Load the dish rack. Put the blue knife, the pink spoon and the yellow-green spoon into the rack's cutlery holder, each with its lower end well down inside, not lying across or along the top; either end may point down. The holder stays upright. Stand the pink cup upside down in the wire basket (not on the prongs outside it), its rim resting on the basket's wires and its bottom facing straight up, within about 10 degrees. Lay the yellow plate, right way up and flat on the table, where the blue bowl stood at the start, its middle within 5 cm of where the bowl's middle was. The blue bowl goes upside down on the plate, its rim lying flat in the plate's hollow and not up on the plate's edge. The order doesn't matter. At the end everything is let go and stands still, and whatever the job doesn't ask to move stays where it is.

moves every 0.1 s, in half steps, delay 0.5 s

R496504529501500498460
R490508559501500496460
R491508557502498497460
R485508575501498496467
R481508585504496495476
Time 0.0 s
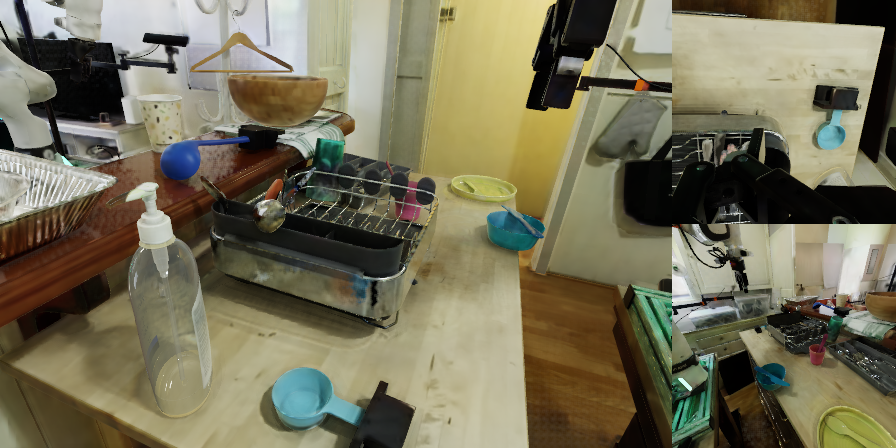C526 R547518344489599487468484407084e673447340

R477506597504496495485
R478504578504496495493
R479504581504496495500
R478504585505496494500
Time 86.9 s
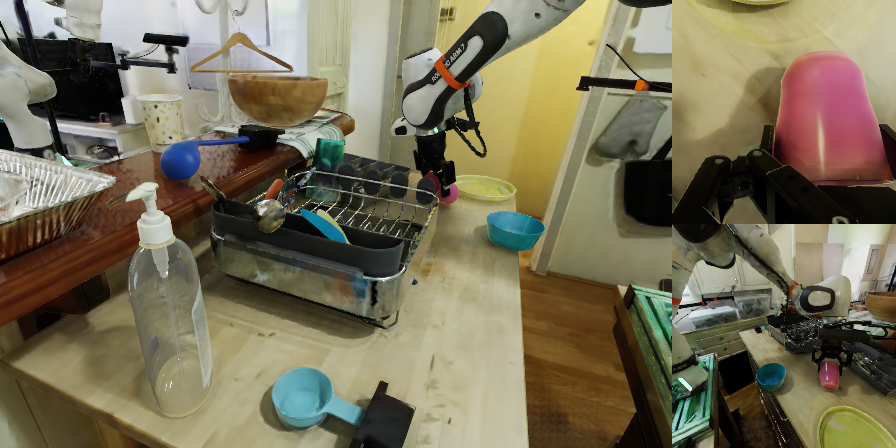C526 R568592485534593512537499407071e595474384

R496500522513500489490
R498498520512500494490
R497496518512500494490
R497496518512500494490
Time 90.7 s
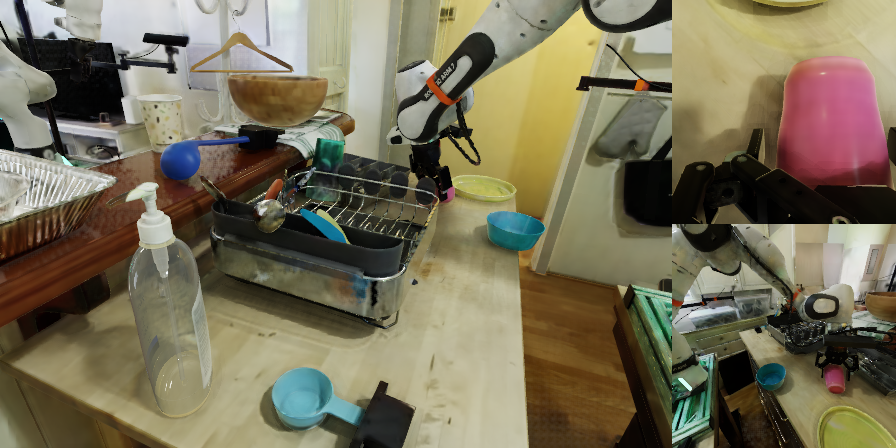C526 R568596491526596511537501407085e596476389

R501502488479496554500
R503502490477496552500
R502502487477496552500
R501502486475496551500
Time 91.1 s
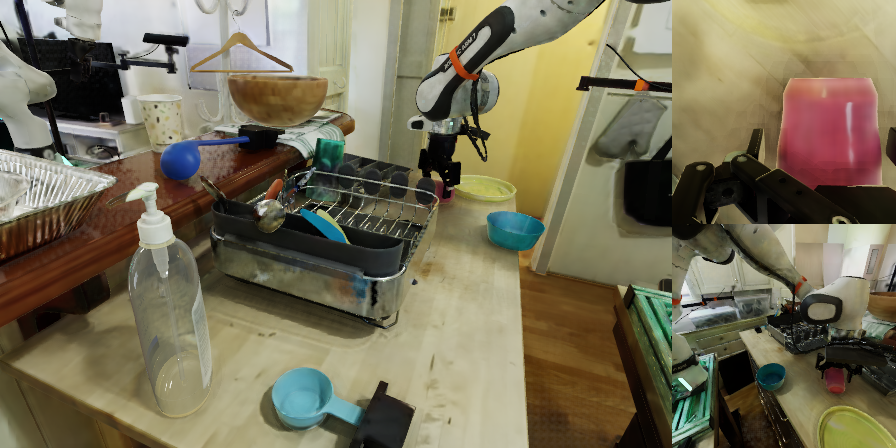C526 R568596491498600500537501407085e607471395

R498500486475496551500
R493500490477496550500
R492504494479494546500
R490508500482494542500
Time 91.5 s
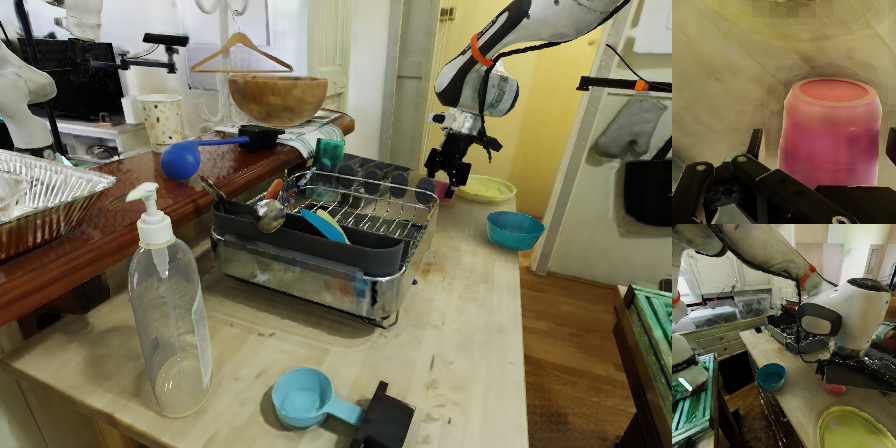C526 R569596491472596491536502407085e617470401

R489514502484494536500
R488516503487496532500
R486516502487496528500
R488514503490496520500
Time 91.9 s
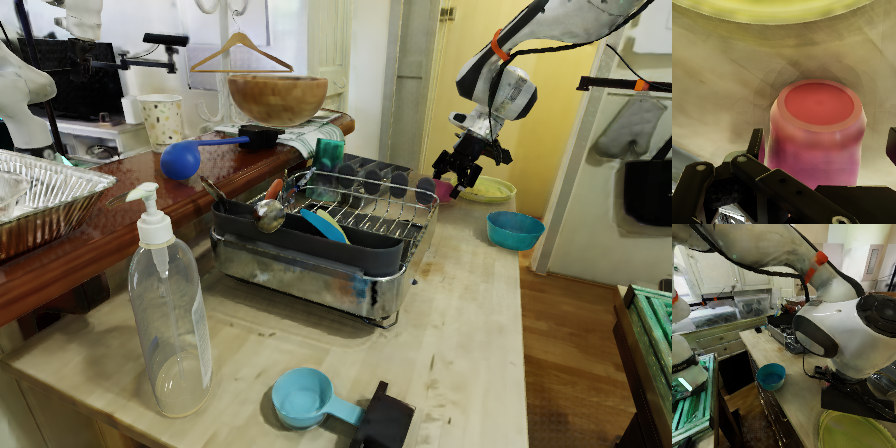C526 R570595489451585482536500407085e624471406

R488512503494496515500
R488512503496496509500
R487510501497496508500
R490510500497496508500
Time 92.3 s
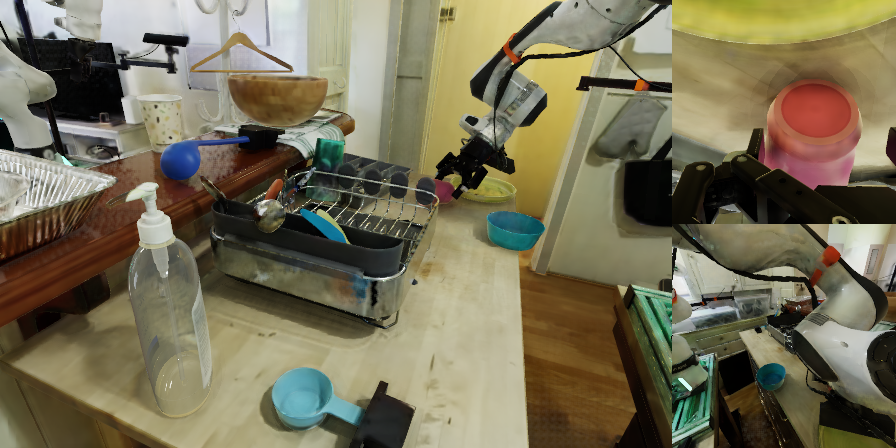C526 R571595489439575477536500407085e629474409

R493512500495496506500
R496514502496496505500
R500512503
R502508504499498502460
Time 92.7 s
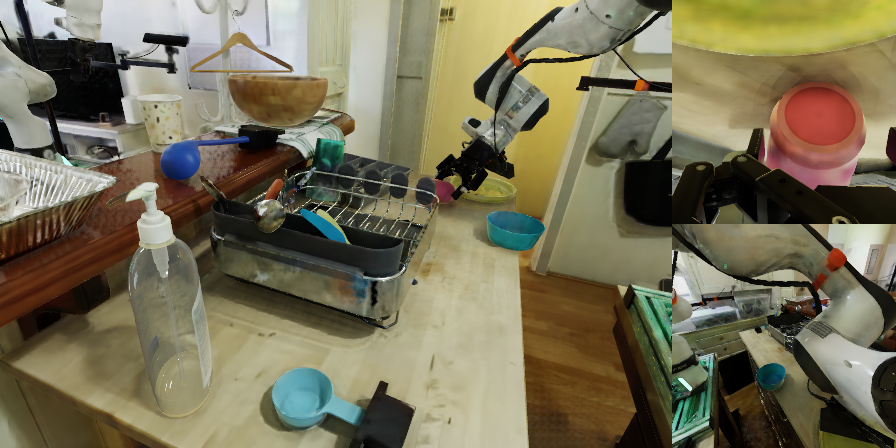C526 R570595489436573476536501407085e630475411

R503502502500500500460
R502496501500500500460
R501494498501500498460
R500496497501500498460
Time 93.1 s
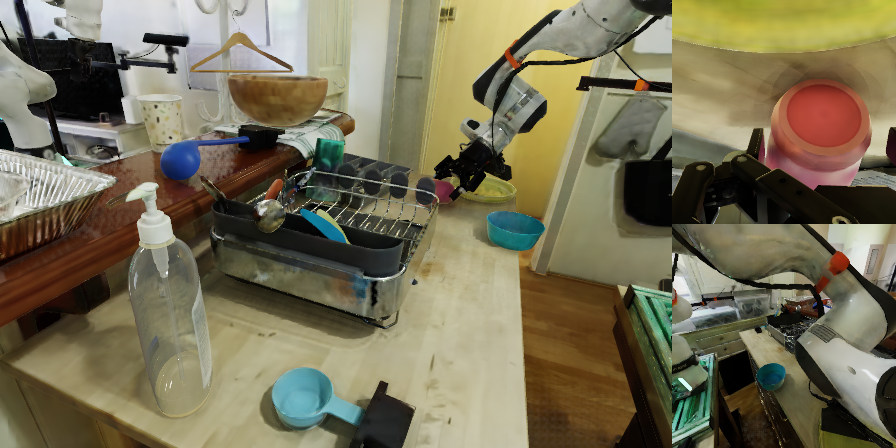C526 R569596489435571473538500407085e630477412

R501498496501500498460
R501498496501500498460
R501498496501500498460
R501498496
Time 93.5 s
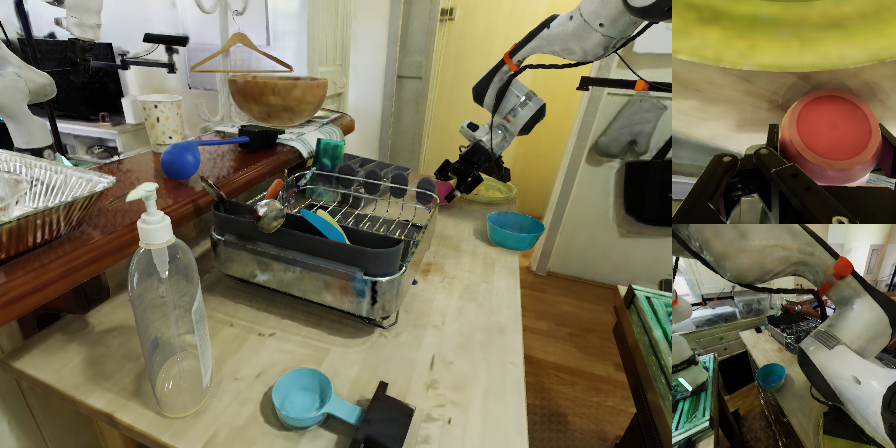C526 R569597490434570473538500407062e630478413

R501498496
R502498497
R502496497
R502496497
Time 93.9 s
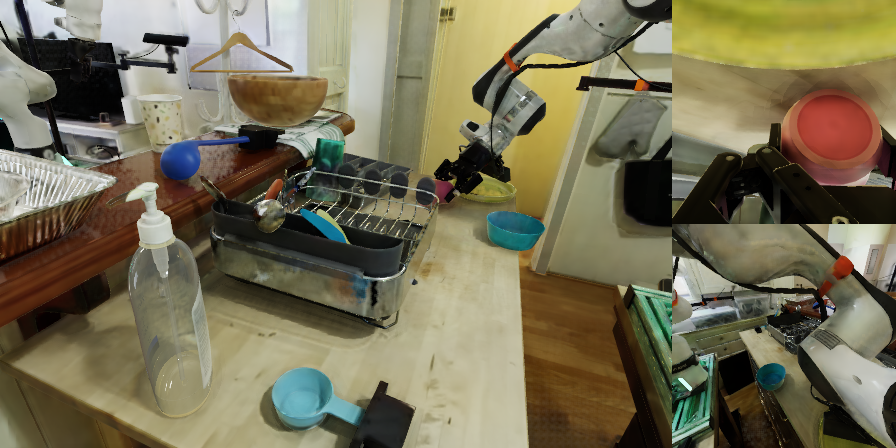C526 R569597490434570473538500408061e630478413

R502498497
hold
hold
hold
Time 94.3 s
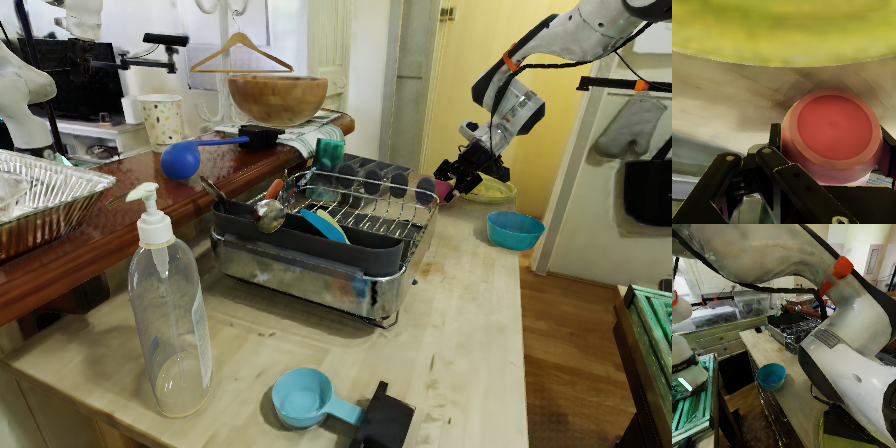C526 R569597490434570473538500408061e629478413

hold
R500502503
hold
hold
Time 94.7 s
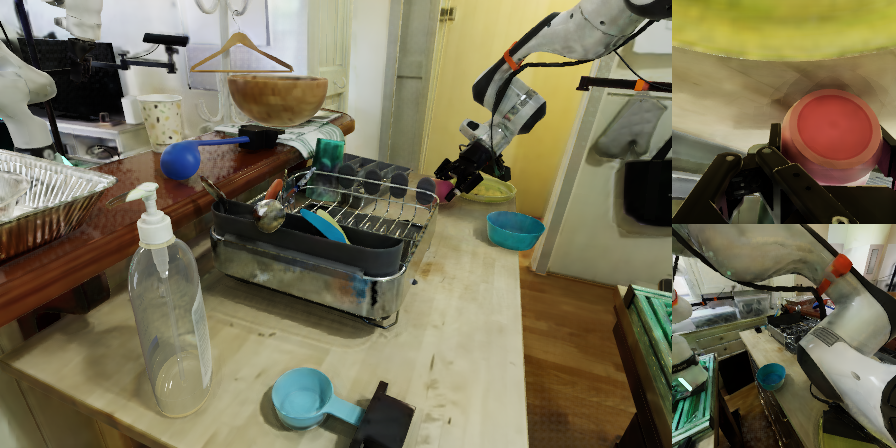C526 R569596489434570473538500408061e629477413

hold
hold
R499472502
R500442500501498498490
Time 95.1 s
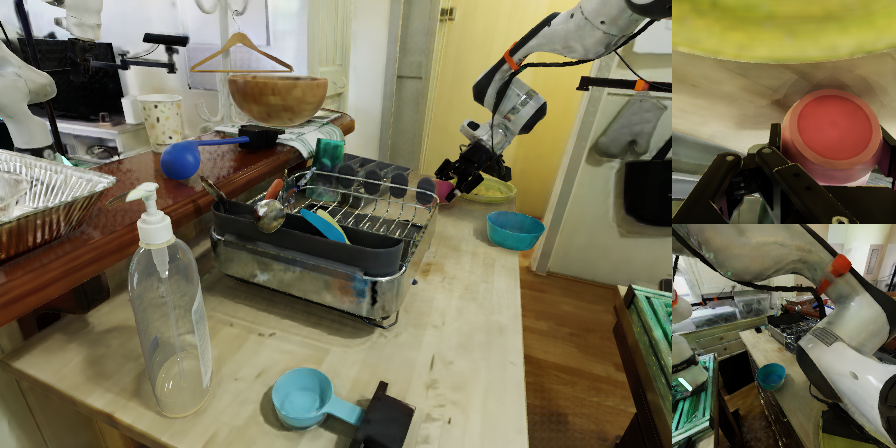C526 R569596489435571473538500407061e630477412

R496416495514492491490
R494398484524486480490
R489394467533480472490
R483396456536478467490
R479404443537478465490
R478414438537480465490
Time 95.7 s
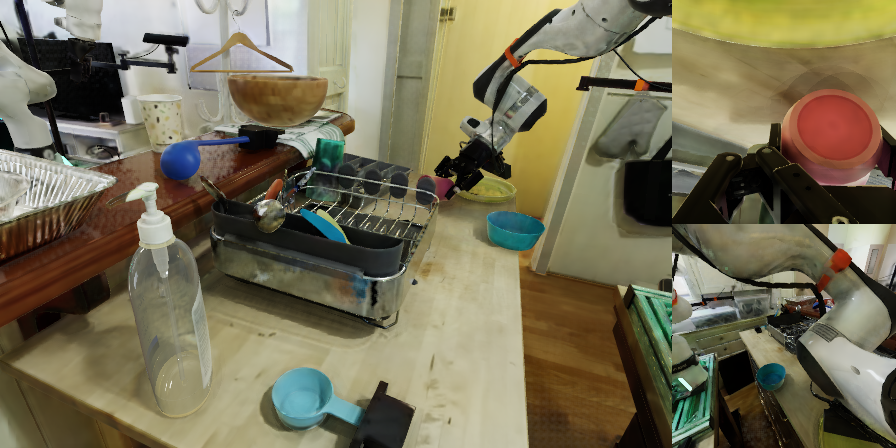C526 R568592491434571475538503408061e629474410

R478424435537480465490
R479428433538480468490
R476432434538480468490
R475434432539482469490
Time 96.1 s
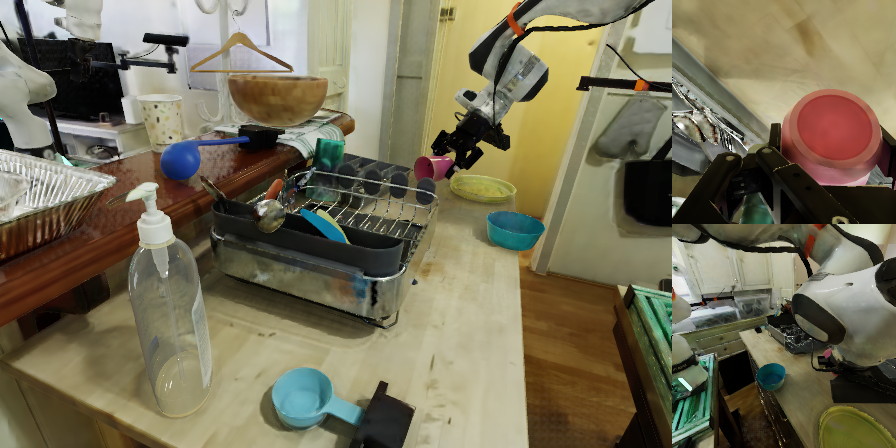C526 R564576488446583483550515415061e628463398

R470438432541482468490
R469440431539482469490
R464442430539482469490
R462444433540482472490
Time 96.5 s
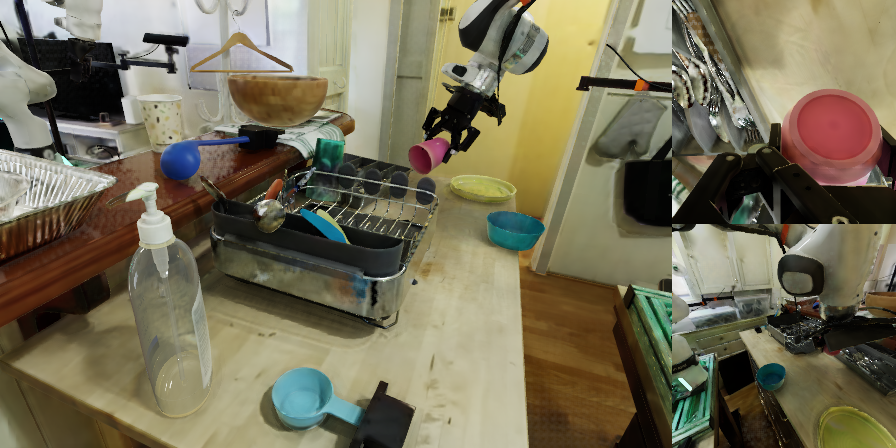C526 R558564479461592496563523426061e628454384

R474460454530488479490
R473464456528490481490
R472464457532488479490
R478472469527492483490
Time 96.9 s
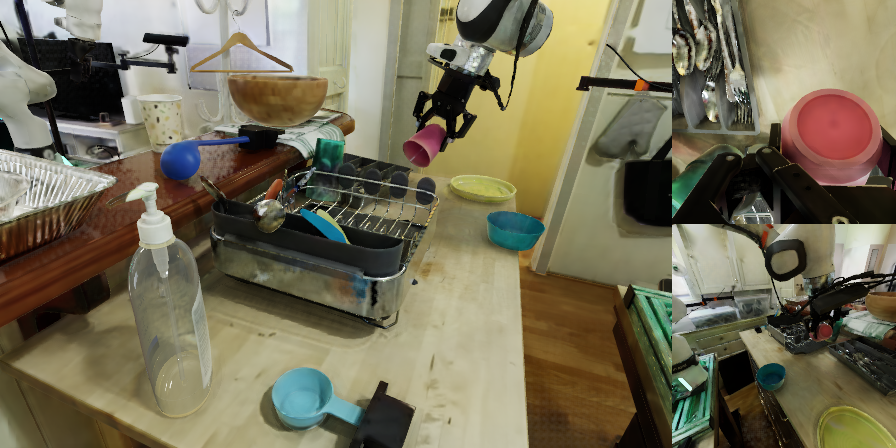C526 R551555469475596512575527439061e631448372

R466468458528490481490
R461466455532488479490
R470472466527492483490
R467472457528492481490
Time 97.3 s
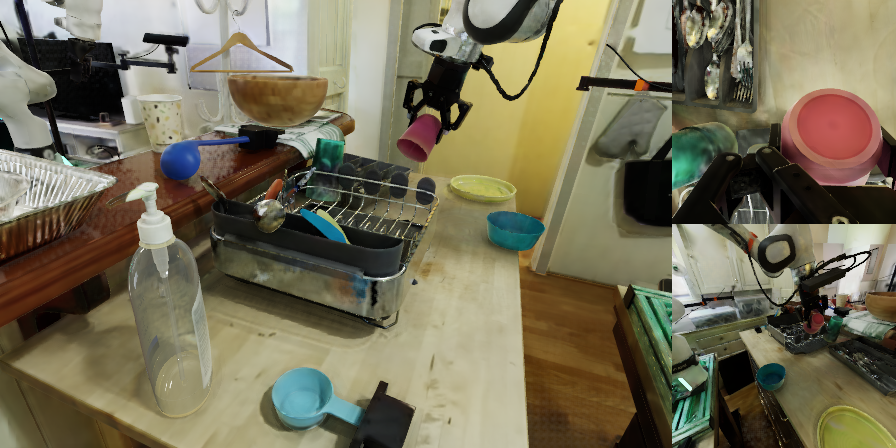C526 R546549460484596525583527451061e633446365

R467470454532490476490
R479474468527494480490
R470474459531494478490
R466474458535492476490
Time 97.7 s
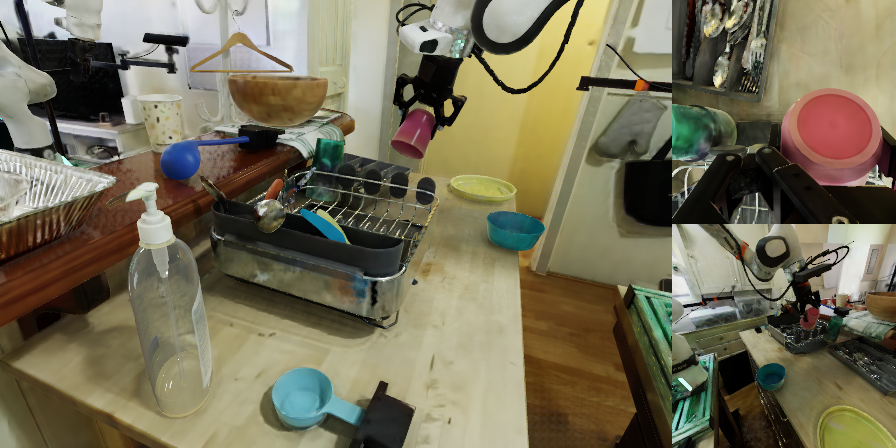C526 R539545452489592538589526463061e634445361

R474478471530494479490
R461484465531494481490
R456488466537492480490
R462490480532496483490
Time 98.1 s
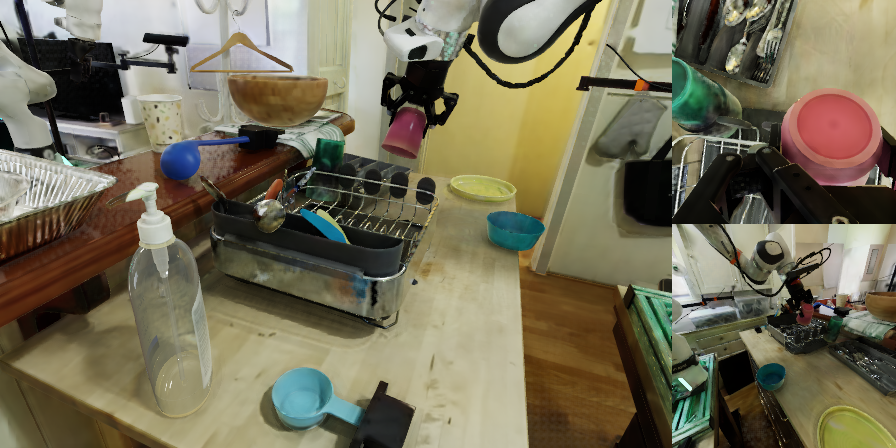C526 R533543444493587548594522474061e634444358

R455510480532494483490
R457524488532494483490
R457528494532494483490
R463534503527496487490
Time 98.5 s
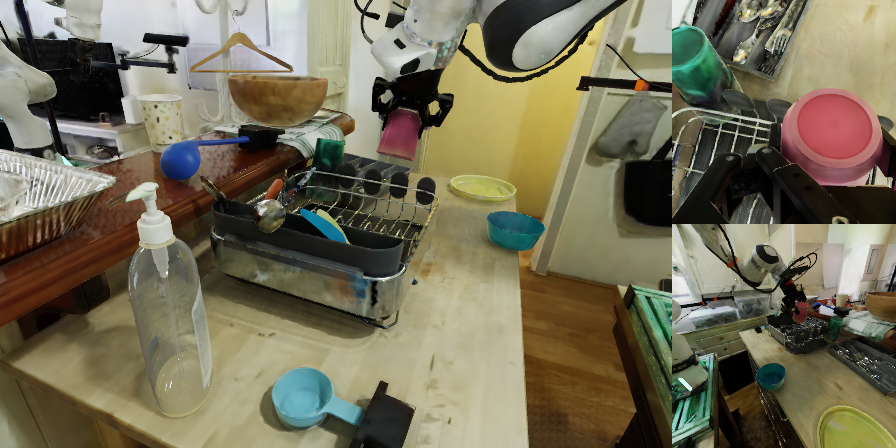C526 R529542436497581558597516483061e633444356

R468530514524498490490
R474524523519502494490
R478518526518502496490
R477512525517504497490
